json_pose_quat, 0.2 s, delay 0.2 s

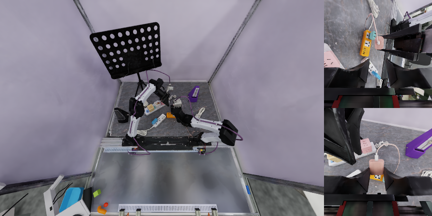R 280 -76 165, 92 15 -36, 18 -98 5, 42. L 308 -14 189, -35 -75 -56, -73 -15 66, 51. Camera -151 35 941, 48 0 -88, 0 -100 -1
{"right": {"position": [0.280, -0.076, 0.165], "rotation": [0.031, -0.821, -0.087, -0.564], "gripper": 0.042}, "left": {"position": [0.308, -0.014, 0.189], "rotation": [0.467, 0.757, -0.454, 0.049], "gripper": 0.051}}

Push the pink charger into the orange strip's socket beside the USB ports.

{"right": {"position": [0.266, -0.078, 0.171], "rotation": [0.033, -0.792, -0.094, -0.602], "gripper": 0.029}, "left": {"position": [0.297, -0.033, 0.195], "rotation": [0.503, 0.740, -0.446, 0.039], "gripper": 0.050}}
